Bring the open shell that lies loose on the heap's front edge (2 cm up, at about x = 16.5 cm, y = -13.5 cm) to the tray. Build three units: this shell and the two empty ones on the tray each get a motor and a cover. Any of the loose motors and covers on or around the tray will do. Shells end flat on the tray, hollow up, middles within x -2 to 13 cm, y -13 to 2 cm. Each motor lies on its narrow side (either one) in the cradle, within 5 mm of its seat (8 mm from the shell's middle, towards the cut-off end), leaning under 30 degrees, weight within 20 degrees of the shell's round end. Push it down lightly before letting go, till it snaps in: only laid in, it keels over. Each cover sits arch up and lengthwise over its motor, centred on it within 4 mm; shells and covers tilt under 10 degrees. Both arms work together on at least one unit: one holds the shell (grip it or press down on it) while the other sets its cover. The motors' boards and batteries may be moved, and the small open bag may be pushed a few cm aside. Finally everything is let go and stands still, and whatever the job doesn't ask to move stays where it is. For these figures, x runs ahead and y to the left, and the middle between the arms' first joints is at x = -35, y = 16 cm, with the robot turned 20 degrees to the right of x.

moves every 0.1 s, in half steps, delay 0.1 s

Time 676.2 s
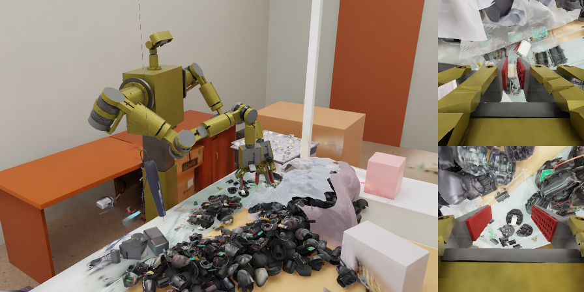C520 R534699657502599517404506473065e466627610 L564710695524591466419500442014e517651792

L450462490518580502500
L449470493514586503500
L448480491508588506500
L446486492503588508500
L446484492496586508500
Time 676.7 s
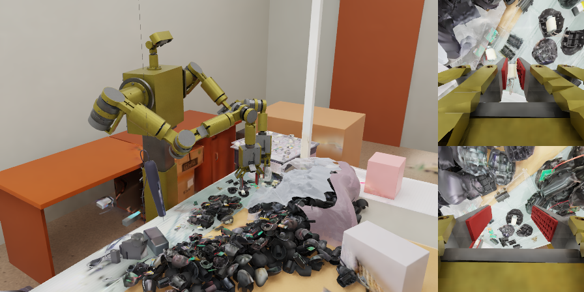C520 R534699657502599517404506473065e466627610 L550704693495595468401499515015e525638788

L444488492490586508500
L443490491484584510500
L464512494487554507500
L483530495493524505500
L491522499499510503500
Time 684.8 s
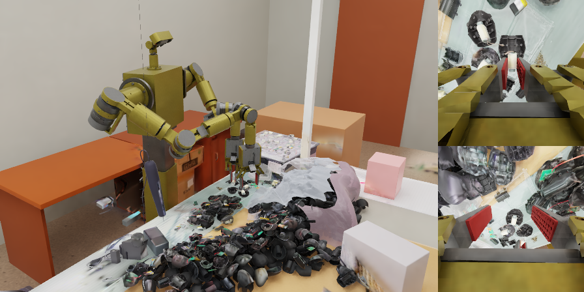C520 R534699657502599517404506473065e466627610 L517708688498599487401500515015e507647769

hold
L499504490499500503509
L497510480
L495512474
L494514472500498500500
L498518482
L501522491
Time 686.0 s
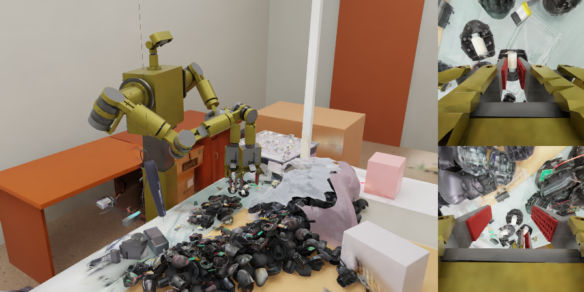C520 R534699657502599517404506473065e465628610 L516714681497599486401499514015e508643766

hold
L500502500
L500504500
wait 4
R492518518517506507500 L501476502502502499514
R482536538537514514500 L499452504502502499508
R479542543542518517500 L497452550496530501505
R479540543543518519500 L491462599494558502500
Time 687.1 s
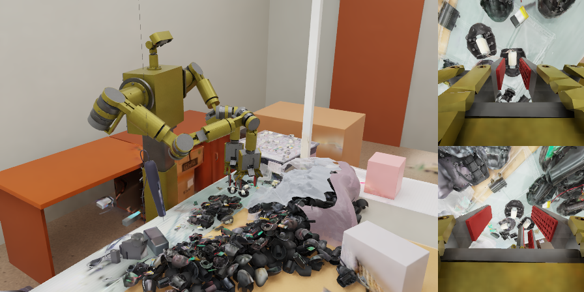C520 R531704663497594534402504480065e464631609 L515708684496599486402499521024e510642768

R487524524523510511500 L493480617492562503500
R497506503 L495496621492564503500
L500520583496542501500e502544570
L502538540498518501500e478546533
Re502490489 L495524515499506503500
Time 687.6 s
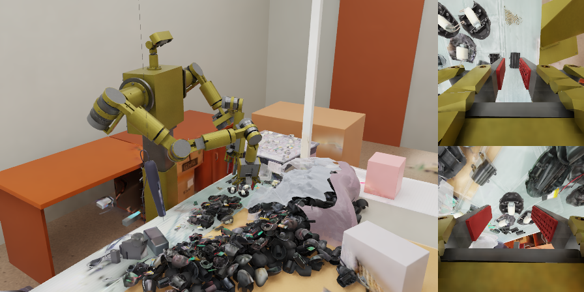C520 R529708667494588548401500486065e461635608 L514707709487598485424500565024e518651790

Re502490489 L499504503
R500502494 L500500500
hold
hold
hold
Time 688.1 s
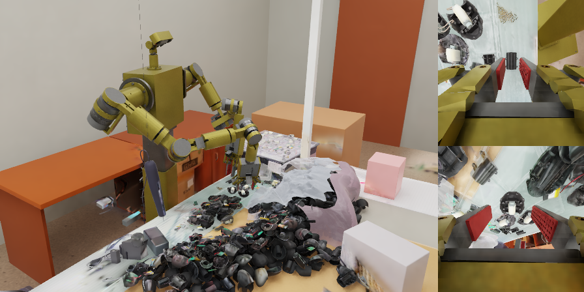C520 R529708667494588547401500486065e462635607 L513709710486598485425499566024e516654791

hold
hold
hold
hold
R499522509 L495514493500500500511
R498544518 L491528486500502500511
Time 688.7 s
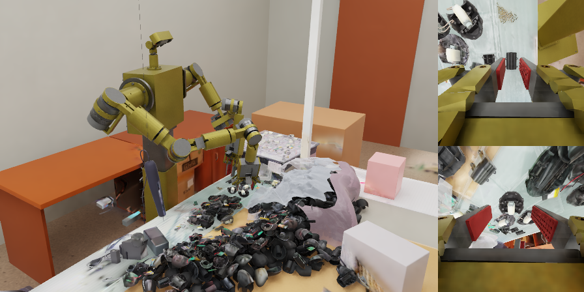C520 R529709667494588548401500487065e462635607 L513710710486598485425499566025e515654791

R496542518 L492534490500502500508
R498530518 L497536497e471528497
R497514510 L498526501e471528496
R499504503 L495514498
R500500500 L497506499
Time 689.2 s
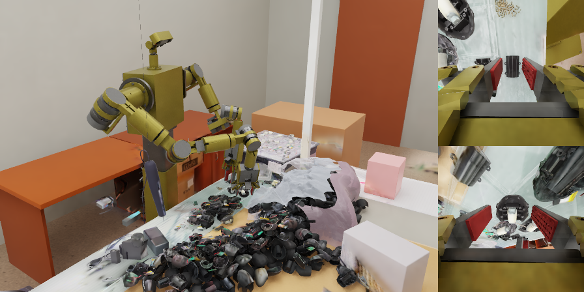C520 R529716670494588548401500487065e461637610 L512717709486598485426499567033e511658791

Re500496489
Re501496491
hold
hold
hold
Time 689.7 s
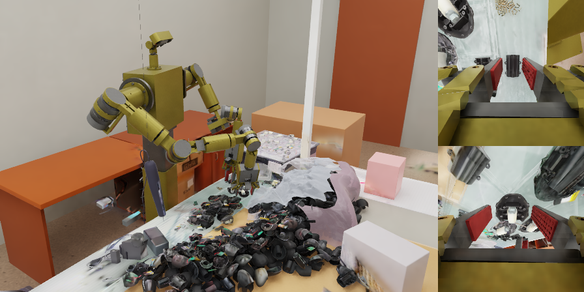C520 R529717671494588547401500486065e461637610 L512718709486598485425499567033e511658791

hold
hold
hold
hold
R500500500502502499495 L500498500500500500495
R500500500500502500495 L500498500500500500495
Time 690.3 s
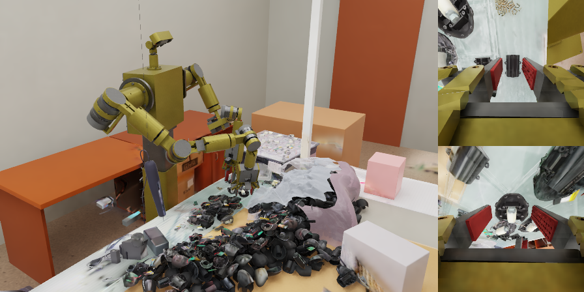C520 R529717671494588548401500486065e461637610 L512718709486598485425499567033e511658791

R500500500500500500492 L500500500500500500492
R500500500500500500492 L500500500500500500492
R500500500501500502492 L500500500500500500492e485510495
R500500500500500500492 L501500502500500500492e483512493
R500500500500500500492e500492489 L497480499498498501492
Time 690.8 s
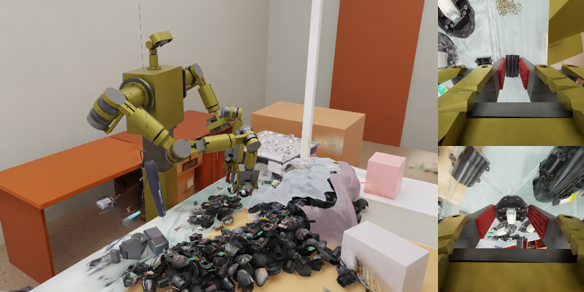C520 R529716671494588548401500487054e461636609 L512718708486598485425500567021e510658788

R499500503500500500495e503490490 L500460500500498500495
R501500496500500500495 L521450465502474499495
R500500500500500500506 L538446429501446497506
L542454410497434499500
L546468403496428499500e497454437
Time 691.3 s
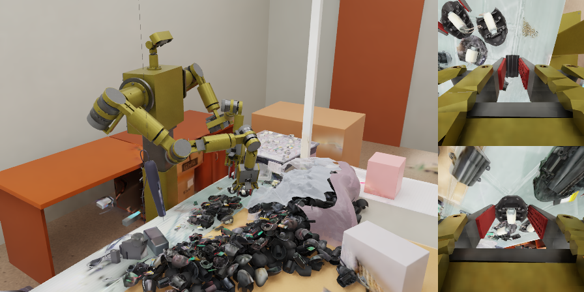C520 R529717671494588548401500487054e462636608 L517707699491598482409500542021e509654780

L547476405496430501500e503446444
L548480408496432499500
L528504441496458499500
L511526477498486501500
L503522497501494502500e505498502
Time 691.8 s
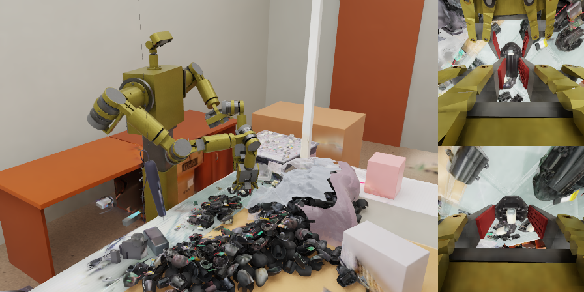C520 R529717671494588548401500487054e462635608 L528704676502597475401500489021e509643768

L499506503e505496502
L501500504
hold
hold
hold
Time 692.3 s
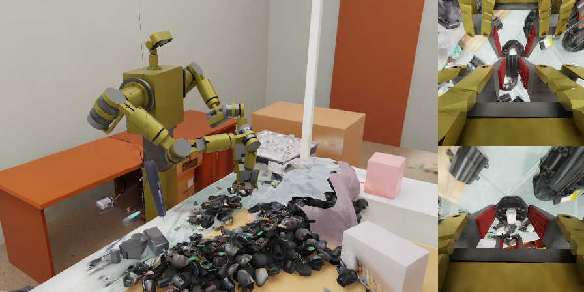C520 R529717671494588548401500487054e462635608 L528706677503597476401499487021e510642768

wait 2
L499512490500498500500
L499524479
L498528482502498499500
L500528487
L502522493
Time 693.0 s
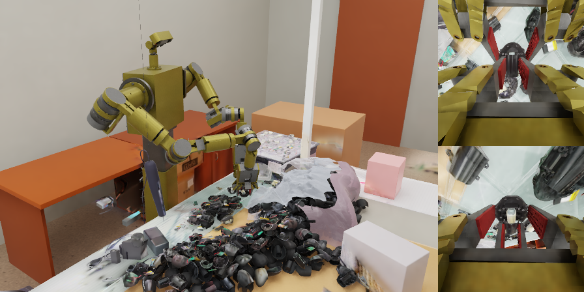C520 R529717671494588548401500487054e462635608 L528712673503597477401500485021e509641766

L502516499
L500508500
hold
hold
hold
L500500500500498500514
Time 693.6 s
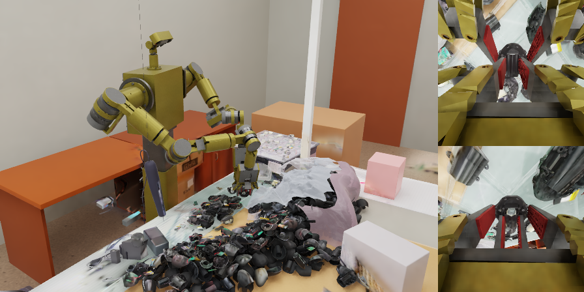C520 R529717671494588548401500488054e462635608 L528713673503597477401500485021e510640766

L500500500500498500509
L499478503500502500507
L501456504500504500506
L522452537504538499506
L540454569508574499500
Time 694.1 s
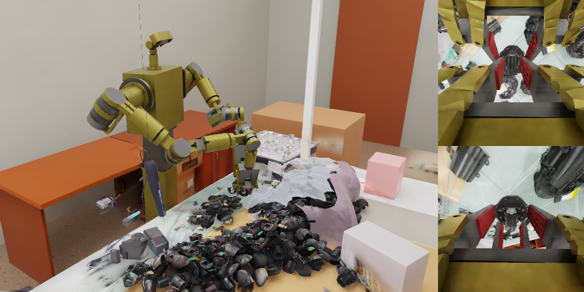C520 R529716671494588548401500487054e462635608 L528708674501597477400500493027e512638767

L550464580507580502500
L550470580505582502500
L539480562503560501500
L528486541501540502500
L514494521501520502500
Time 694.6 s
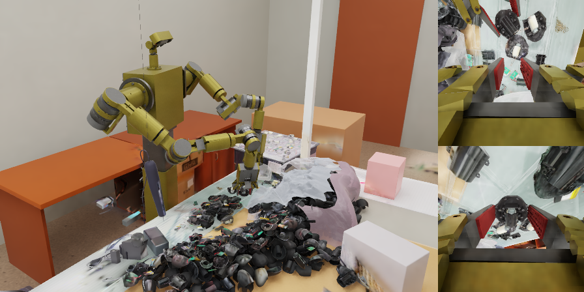C520 R529716671494588548401500487054e462635608 L539700693486598486421498562028e523627774

L506498504
hold
hold
R500500500502500499514
R500500500500500500514
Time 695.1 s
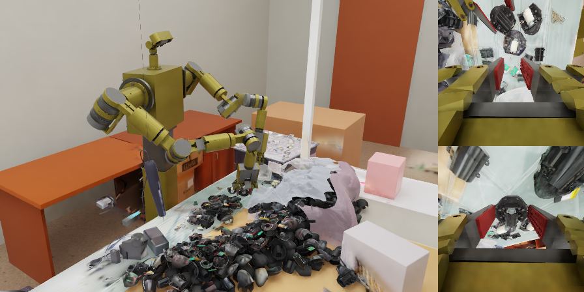C520 R529716671494588548401500487056e462634608 L540699694486598486422498563028e524626775

R502476487498498501511
R503454473
R523450464474470480500
R539454456446442462500
R544464467438432465500
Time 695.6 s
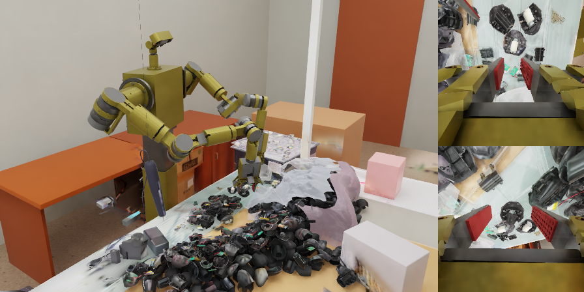C520 R532709663496594533404506471065e464630608 L540699694486598486422498563028e524626775

R543480472435430472500e528468596
R531506485454452485500e511504585
R515528505479474495500
R504522499491490499500
R499506498
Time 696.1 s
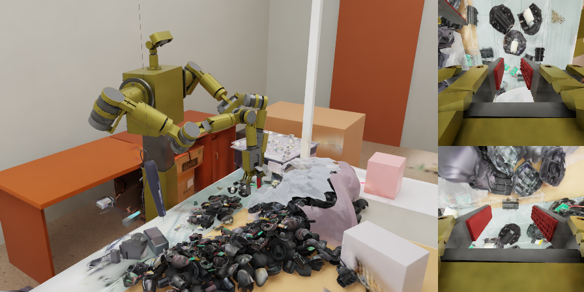C520 R540708658507599493429500430065e469624624 L540699694486598486422498563028e524626775

R498500501
hold
hold
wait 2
R508524497500498500495
R513546493500496500495
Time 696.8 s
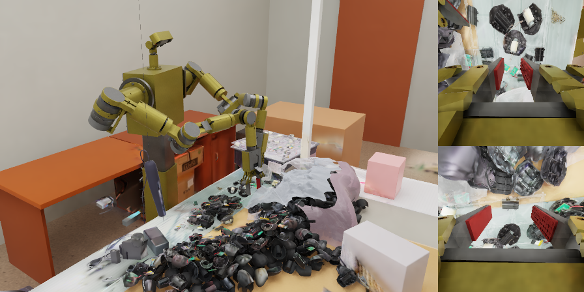C520 R540709658508599493429500430065e469624625 L540699694486598486422498563028e524626775

R505540496500498500492
R500528500500500500492e490530525
R500514500500500500492e491524522
R496506506501500502492
R499500503501500502492
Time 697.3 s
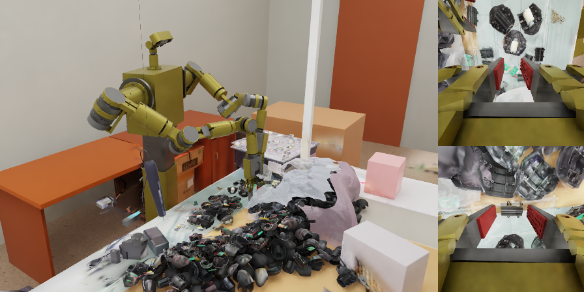C520 R541717657508599493430501429051e467629628 L540699694486598486422498563028e524626775

R501500502500500500495
hold
hold
hold
R500498500500500500495 L501504521499500498519
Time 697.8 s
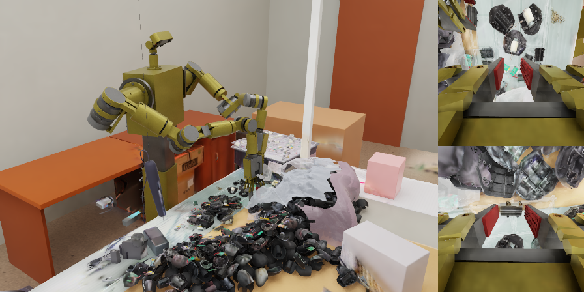C520 R541717657507599493430500429044e468628629 L540699694486598486422498563028e524627776

R500500500500500500495 L505510543501500496519
R499500498500500500492 L509522573504500494514
R500500500500500500492 L511532596506500492500
R500500500500500500492e497510510 L508540565502500495500
R500500500500500500492e494512508 L504546528e483544519
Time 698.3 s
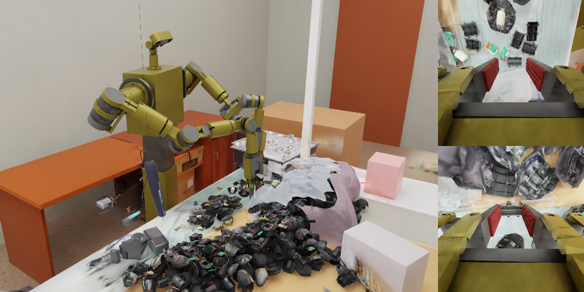C520 R542717657508599493430500429036e468628629 L542704710491599488422500562046e527635789

R499478504500498500495 L501526510e482532496
R498452501500498500495 L496508501
R465448525502478499506
R431450550500456500500
R416462562500448500500
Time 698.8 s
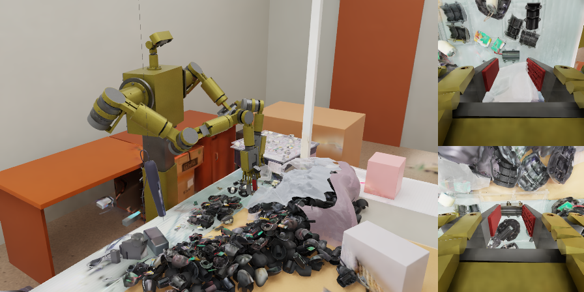C520 R536707662508599494440500420035e466631627 L542709713491599489422500562046e525641791

R412472563501446497500e472560499
R412478561501446497500e470562511 Le490510491
R409482567502446499500 Le490510491
R447504540501466497500
R481526518501486497500
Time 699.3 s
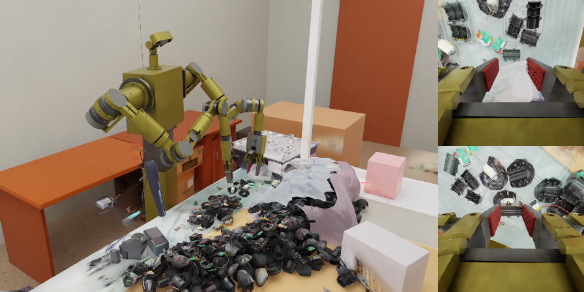C520 R511702680510599499487500401035e461643626 L542709713491599489422500562046e524642790

R497516503e483528517
R506500498e487520517
R506498498
R509496495
R509496495
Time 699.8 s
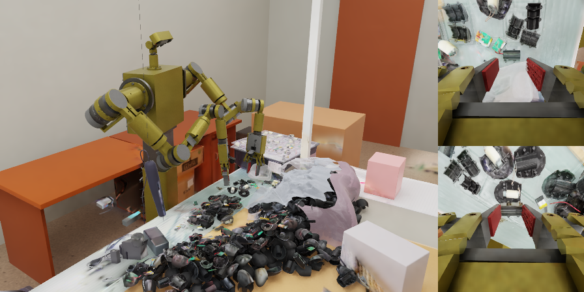C520 R508706681510599499492500400035e458648627 L542709712491599489421500562046e524642790

R509496497
R506496498
R503498497
hold
hold
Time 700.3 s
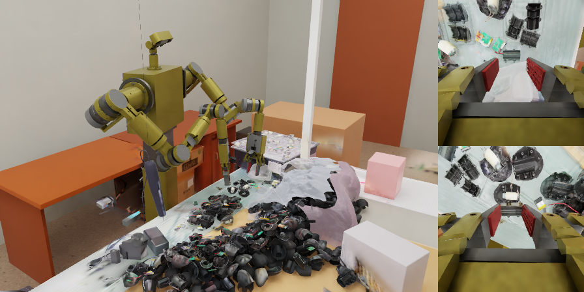C520 R509705680511599499491500400035e458648627 L542709712491599489422500562046e523642790

hold
R515510499 L493512492502502499500
R529520498 L486526484
R526526497 L489532487
R521528499e492512518 L494532494
R510522499e488518519 L497526499
R500518500 L498518501
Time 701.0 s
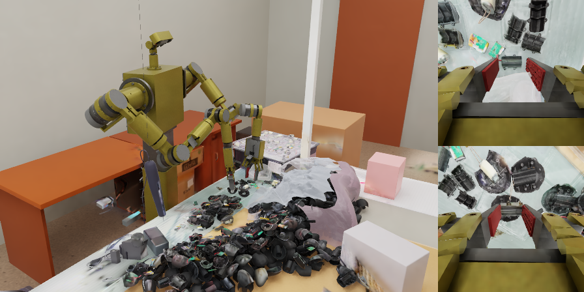C520 R515711680511599498491499400035e457648629 L540715710491599489422500563046e522644788

R500510500 L498508501
hold
hold
hold
R500500500500500500514 L500500500500500500495
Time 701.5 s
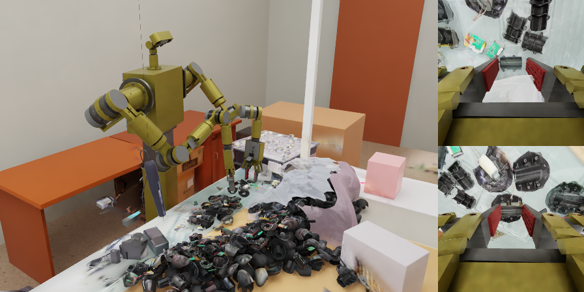C520 R515712680511599499491500400035e457650630 L540717710491599489422499563046e521645788

R500500500500500500510 L500500500500500500495
R500480500500500500507 L500500500500500500492
R500462500 L502500499500500500492
R505454462501500502500 L500500500500500500492
R507452425e504490464 L500500500500500500492
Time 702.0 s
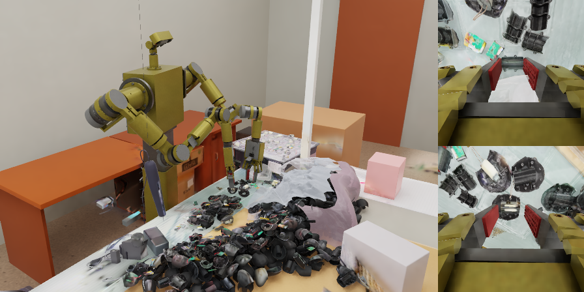C520 R515706678510600500492501400044e457648628 L540717710491599490422499563036e521644788

R510462409499500503500e500494453 L499472498500496500495
R510474405499500504500 L498444494500492500495e502488487
R509482425 L485446476502450499506e485500471
R507490449501502502500 L469456460506408498500
R504496475 L462466454503400497500
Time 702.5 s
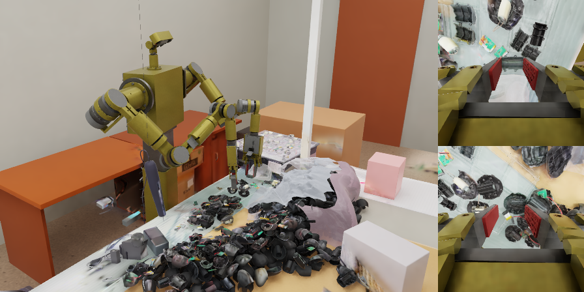C520 R517700658507600499491500400044e458646618 L538708707495599489407499536036e519644784

R502498493 L460474453499400498500
L458480454496404499500e464508458
L460482455495402498500e469500460
Re505490490 L475506471497434499500
Re504490488 L482530481497468499500
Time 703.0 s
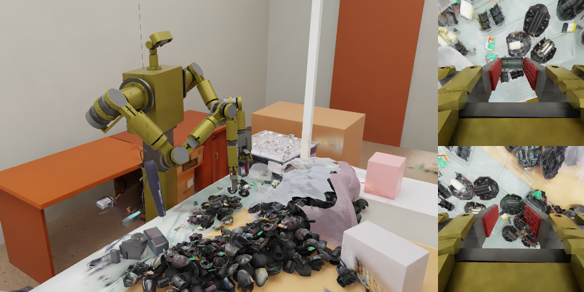C520 R517699656507600500491500400044e458646616 L528702695507599489416500446036e509647772

L492522494498486501500
L496506499e506498506
Le510494503
hold
hold
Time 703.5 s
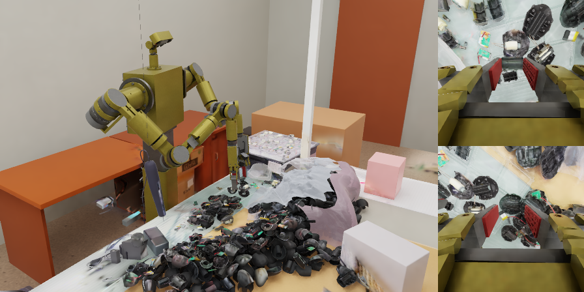C520 R517699655507600499492500400044e458645615 L527706694508599489422499437036e507648771

hold
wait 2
L507506491
L515512482
L519514481
L520514478502502499500
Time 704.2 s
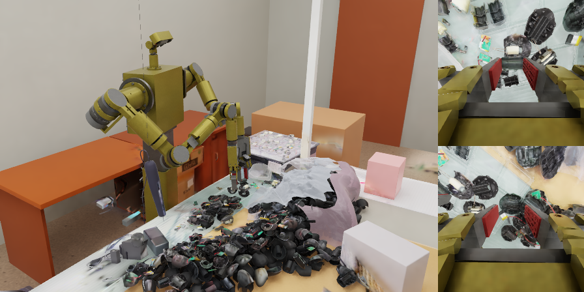C520 R517699655507600499492500400044e458645615 L530708692508599490422500437036e508647770

L517516481e515476495
L514518485e515482499
L508518493
L502518499
L502508499
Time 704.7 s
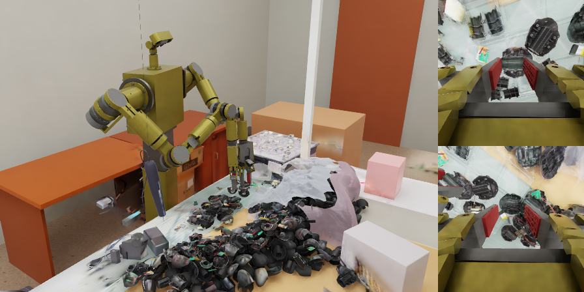C520 R517699655507600499492500400044e458645615 L532712688508599490421500438036e509643768

hold
hold
hold
L498500501500502500514
L498500501500500500511
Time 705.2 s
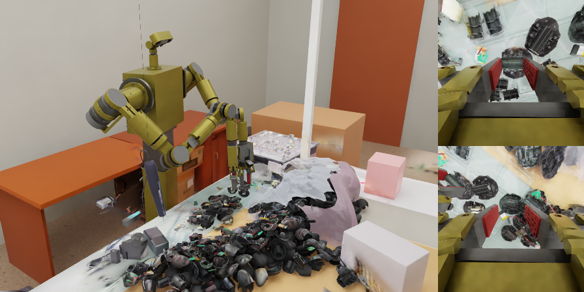C520 R517699655507600499492500400044e458645615 L532713688508599490421500438037e509643768

L501474504500500500508
L502448506
L511438549501500502500
L519436593503500503500
L520456584e542500557
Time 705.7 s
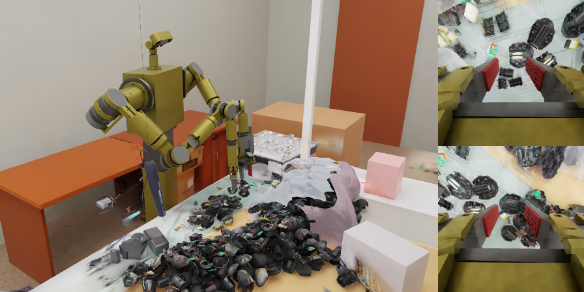C520 R517699655507600499492500400044e458645615 L533702695507599491421500439046e512642771

L516472562503500501500e536494547
L510486535
L503498508
hold
hold
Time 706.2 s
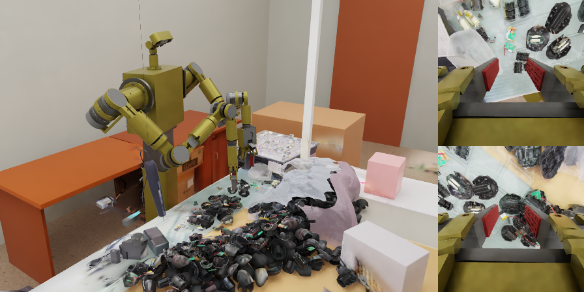C520 R517699655507600499492500400044e458645615 L536697707506600493421500439046e518642779

hold
hold
hold
hold
hold
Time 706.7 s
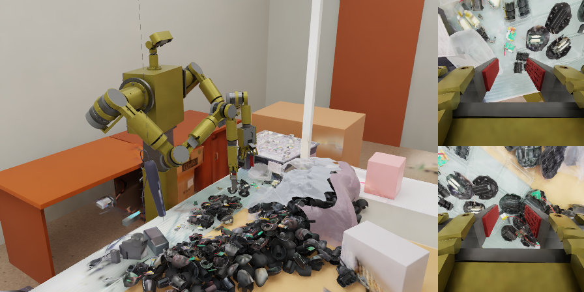C520 R517699655507600499492500400044e458645615 L536697707506600493421500439046e518642779

hold
hold
hold
hold
hold
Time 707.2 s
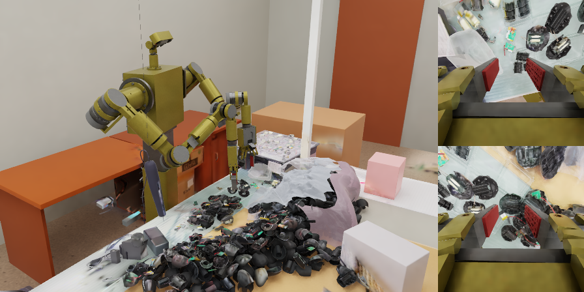C520 R517699655507600499492500400044e458645615 L536697707506600493421500439046e518642779

done
